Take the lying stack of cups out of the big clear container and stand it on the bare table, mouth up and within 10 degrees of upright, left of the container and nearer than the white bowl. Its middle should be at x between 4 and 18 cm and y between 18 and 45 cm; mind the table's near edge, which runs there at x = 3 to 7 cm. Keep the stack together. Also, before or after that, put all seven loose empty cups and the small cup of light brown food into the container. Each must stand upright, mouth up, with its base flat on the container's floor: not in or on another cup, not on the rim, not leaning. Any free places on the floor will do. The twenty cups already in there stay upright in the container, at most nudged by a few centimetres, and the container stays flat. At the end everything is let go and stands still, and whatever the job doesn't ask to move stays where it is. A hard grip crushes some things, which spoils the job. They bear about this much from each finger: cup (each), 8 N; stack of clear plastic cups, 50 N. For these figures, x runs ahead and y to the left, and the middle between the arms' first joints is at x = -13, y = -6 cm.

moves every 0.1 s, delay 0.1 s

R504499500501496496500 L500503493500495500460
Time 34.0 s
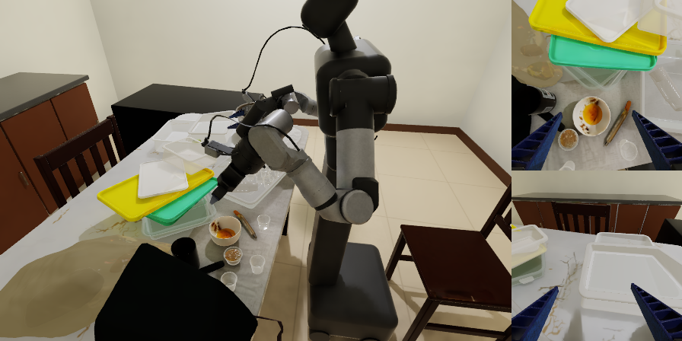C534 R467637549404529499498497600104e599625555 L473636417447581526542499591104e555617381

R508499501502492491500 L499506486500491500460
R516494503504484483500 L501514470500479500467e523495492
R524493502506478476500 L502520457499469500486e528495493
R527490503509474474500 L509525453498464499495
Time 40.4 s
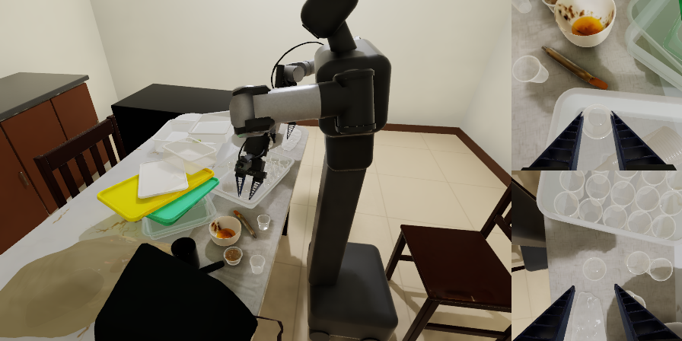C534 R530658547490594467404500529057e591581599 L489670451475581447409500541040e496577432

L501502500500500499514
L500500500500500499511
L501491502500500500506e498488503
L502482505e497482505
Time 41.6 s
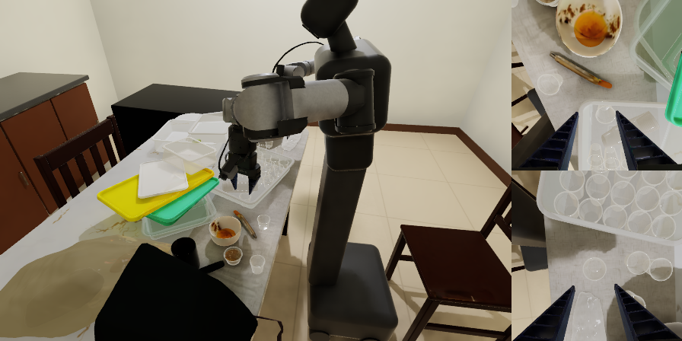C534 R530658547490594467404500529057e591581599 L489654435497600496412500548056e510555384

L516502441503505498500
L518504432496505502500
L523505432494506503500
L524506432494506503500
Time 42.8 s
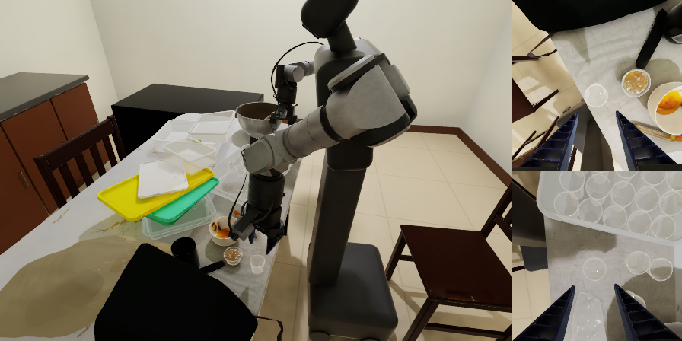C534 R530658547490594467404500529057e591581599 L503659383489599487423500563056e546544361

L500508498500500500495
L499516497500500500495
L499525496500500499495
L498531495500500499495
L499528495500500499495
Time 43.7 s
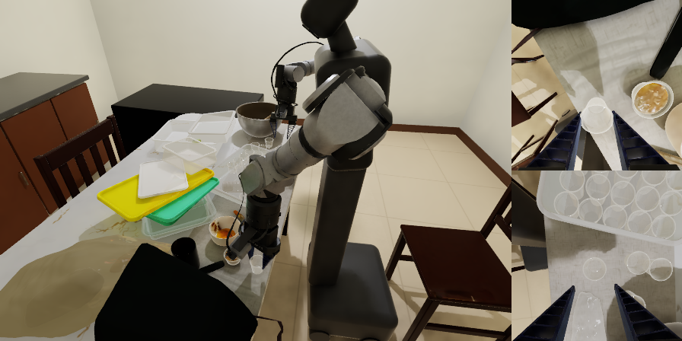C534 R530658547490594467404500529057e591581599 L501673381489599487423500564044e538550362

L500500500500500500495
L501492502500500500495
L502485504500500500495
L500466511500500500495
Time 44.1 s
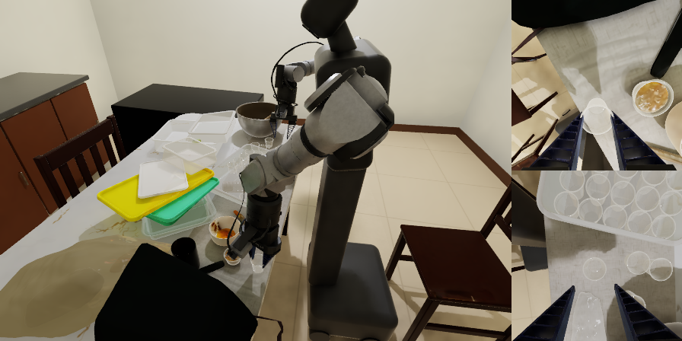C534 R530658547490594467404500529057e591581599 L502671381489599487423500563040e539549362

L500451516500500500495
L493453534501500501508
L490462549
L485478561501500501500
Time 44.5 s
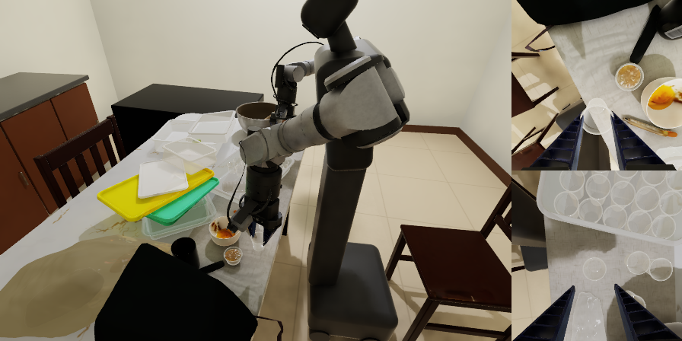C534 R530658547490594467404500529057e591581599 L502655390491599486421501562040e542545362

L483491565500499501500
L484497567500499501500e445533522
L484497566500499501500e447537528
L485499567501498500500
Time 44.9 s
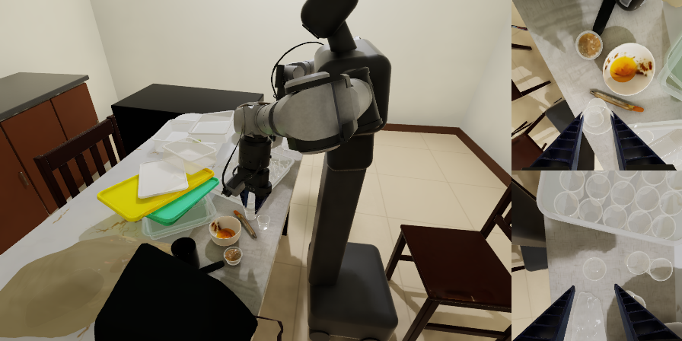C534 R530658547490594467404500529057e591581599 L496651416490598485420501559040e523553370

L483498566501498500500
L482499566500498501500
L482500565
L483501566500499501500e470524559
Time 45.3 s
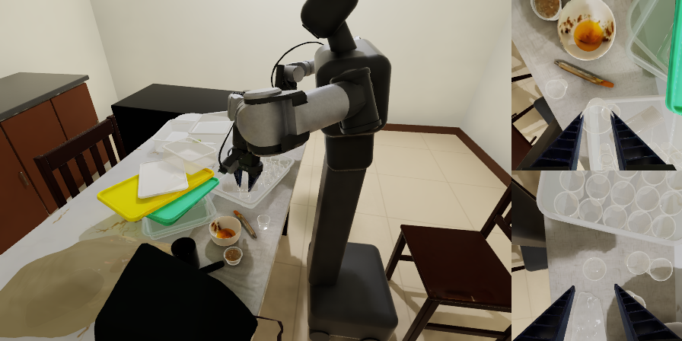C534 R530658547490594467404500529057e591581599 L489651446491599486418501557040e503565392

L483502565500498501500e477522560
L484504565501497500500
L482503564
L484507560500497500500
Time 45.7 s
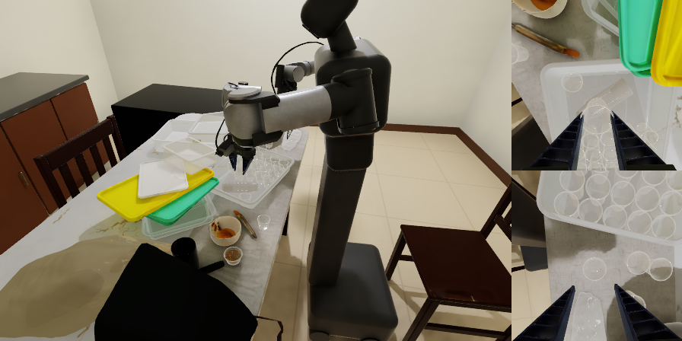C534 R530658547490594467404500529057e591581599 L484652470491599486417500555040e496572414

L485512555
L489511537
L492508522
L495504509
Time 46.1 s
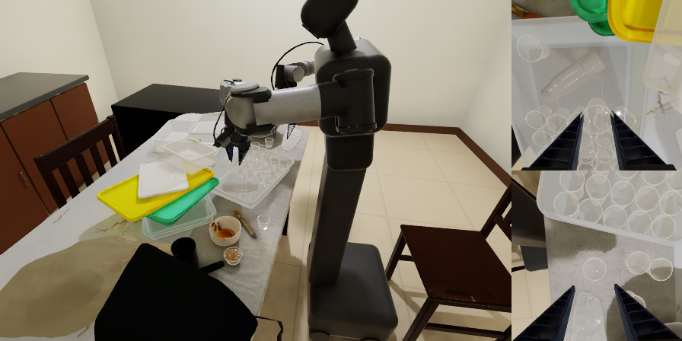C534 R530658547490594467404500529057e591581599 L479656489492599486416501554040e495575434

L498501503
hold
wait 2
L498507500
L498514500
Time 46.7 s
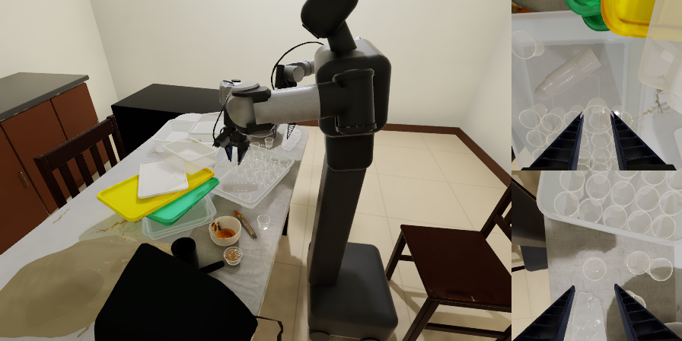C534 R530658547490594467404500529057e591581599 L478658491491599486415500553040e496576436

L499526499
L499533498
L500529497
L500522497
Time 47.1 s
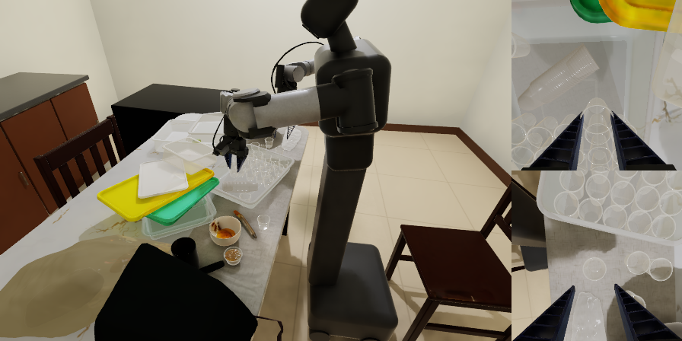C534 R530658547490594467404500529057e591581599 L477669490491599486416500554040e497581437

L500513499
L501507499
L501502500500499500514
L501501500500499500511
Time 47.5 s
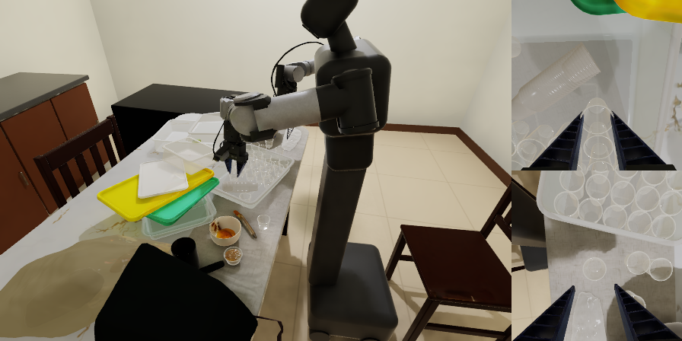C534 R530658547490594467404500529057e591581599 L477672490491599486415500553045e498583438

L502491501500500500506
L502482501
L506470501501504499500
L512465499501509498500
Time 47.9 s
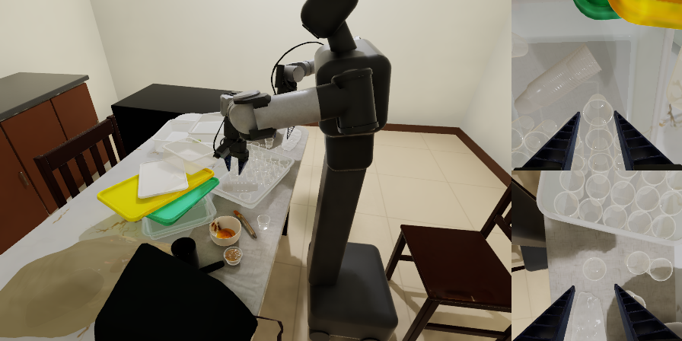C534 R530658547490594467404500529057e591581599 L478667490491599485416500554051e497581436

L512475493504524496500
L510487488506536495500
L512493479507538497509e500503455
L515493476508539499509e503504449
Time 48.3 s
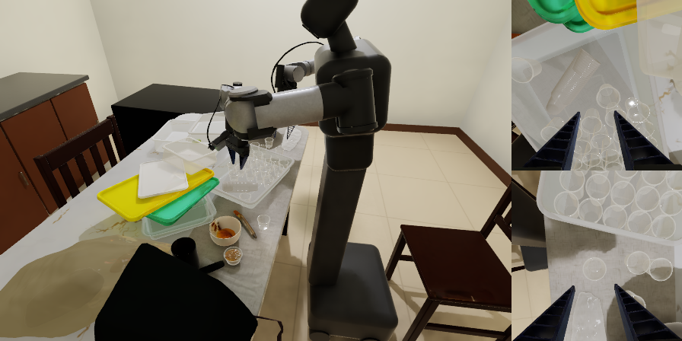C534 R530658547490594467404500529057e591581599 L482658485492600496448499586054e496576422

L517498470508537503506
L516501468510535507500
L516504474507524506500
L513505482504514503500
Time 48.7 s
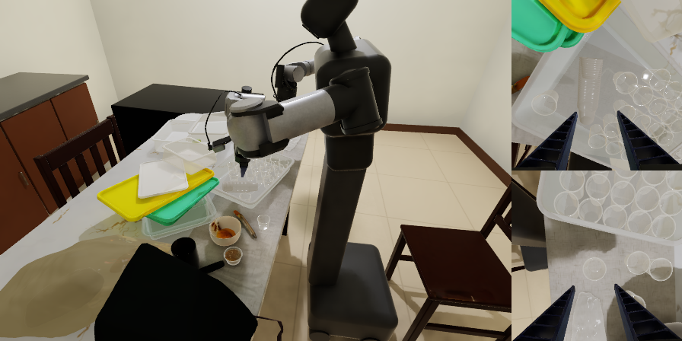C534 R530658547490594467404500529057e591581599 L487657474487598511490487599060e498576404

L508503493502507501500
L503502496
hold
hold
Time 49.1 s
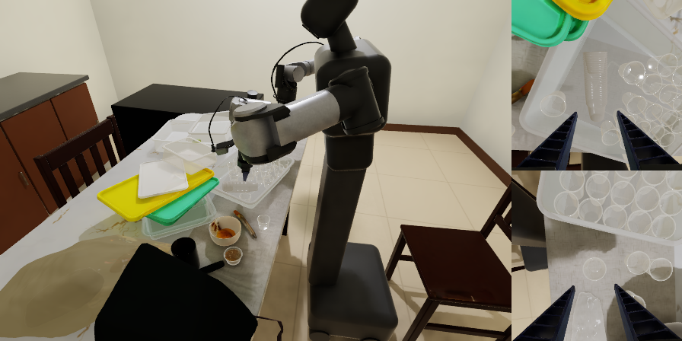C534 R530658547490594467404500529057e591582599 L489658471486598515499485599060e501576397

hold
R499508497500500500495 L497510501500500500495
R498515495500500500495 L494519503500500500495
R498525490499500500495 L492531504500500499495
R497531488500500500495 L490537504500500499495
R499527488500500499495 L493533502499499500495
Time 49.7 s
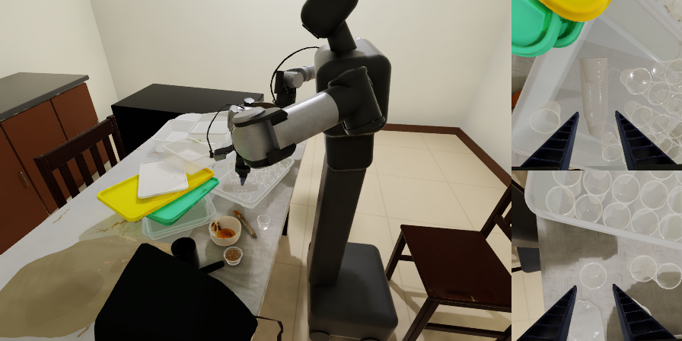C534 R528666545489594468404499529051e590587598 L486667473486598516500484599054e501580399

R499521491499500499495 L496526502499499500495
R499511496499500500495 L499514502500500499495e503513503
R499503498500500500495 L500505500500500500495e503508500
R500500500500500500495 L500500500500499500495
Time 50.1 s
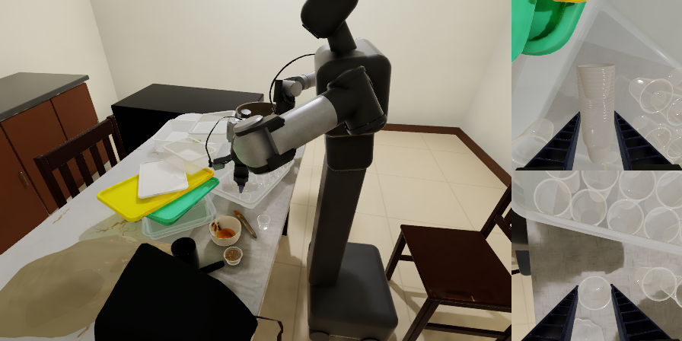C534 R528673542490594467404500529044e589593595 L485676474486598515500485599047e502586402

R500500499500500500495 L501499501500500500495
R498492500500500500495 L500500501500500500495
R497484500500500500495 L500500501500500500495
R491465501500500501495 L504491499500500500495
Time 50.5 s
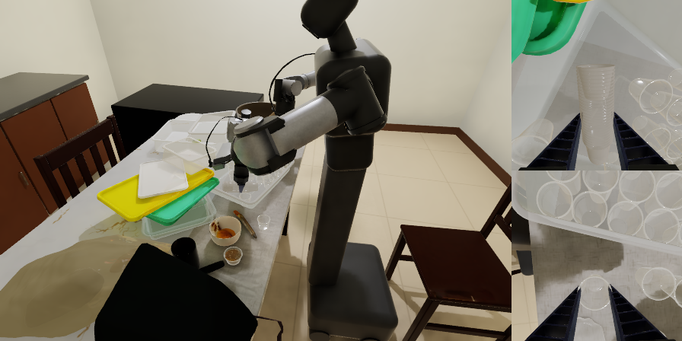C534 R528671542491594467404501529040e588592596 L485676474486598515500485599044e502586401

R488451501500500501495 L508483498500500500495
R475454489501503502508 L511463496496504504508
R467465476501507501500 L512447494492509508500
R460482459500510501500 L502442487490512515500
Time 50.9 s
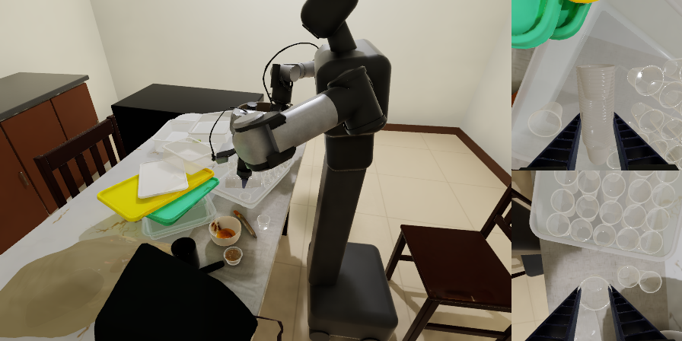C534 R522655539489594468406501534039e579589597 L489666471484598511503489599044e501581400

R456495451500512501500 L493447477488511519500e495474500
R457500446499512500500 L478464460490505522500e504483484
R458500446500513500500 L466478449493499525500
R460500445500512500500e438505459 L463488439493497524500
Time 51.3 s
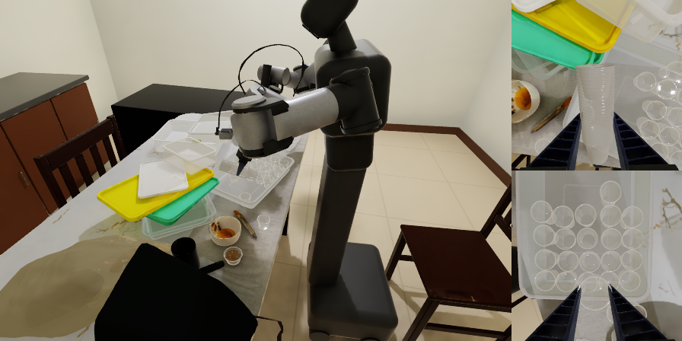C534 R504652520483594471414500552039e553600586 L482647459456590500513507599044e500572397

R463500444500509500500e443495459 L465491441493498523500
R464502445501509501500 L464492439493496524500
R466503444501509500500 L466493439493496523500
R469508448501509499500 L474495435492496525500
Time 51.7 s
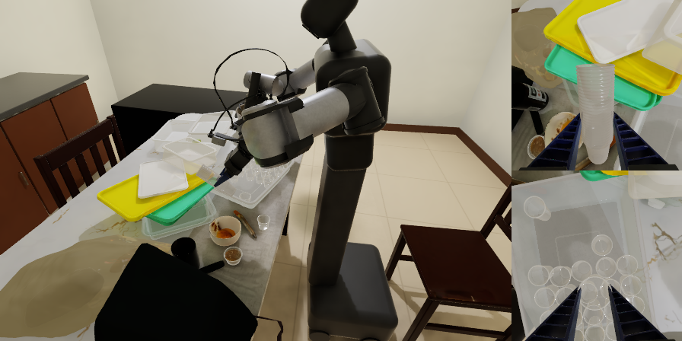C534 R487652494477594474425500566039e531602565 L462641432424564489502520598044e510571381

R469511454501509500500e472490455 L483498431492495528500
R479512468500506500500e481489472 L508506432498499526500e545518463
R485509482501503500500 L527511434504504523500e557512459
R494506494 L548517439507506521500e558512466
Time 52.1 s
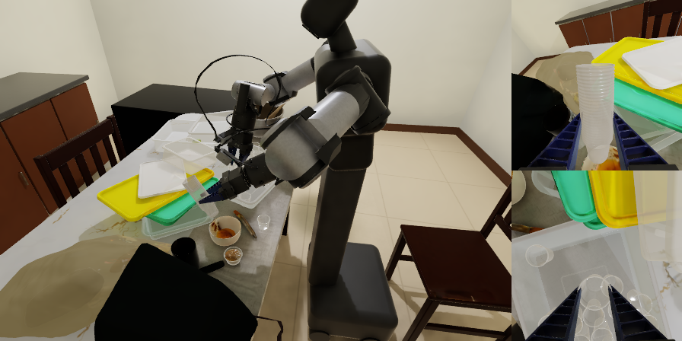C534 R478656481475594476431500572039e522600551 L459639411406532486492521598044e522575371

R498501498 L561519443507507520500e552519476
L569522447507507519500e548527485
L568522450506506517500
Re496492504 L557523459505506516500
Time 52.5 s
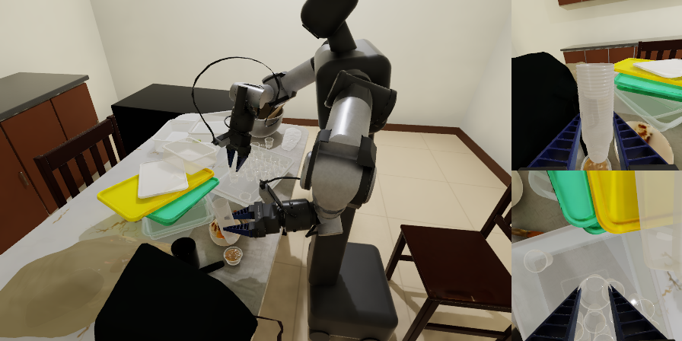C534 R478657479476594476431500572039e521599549 L484645388400500498498504600044e544585363

Re496491504 L549522465504506516500
L530523478501503509500e540532508
L515522485
L503511495
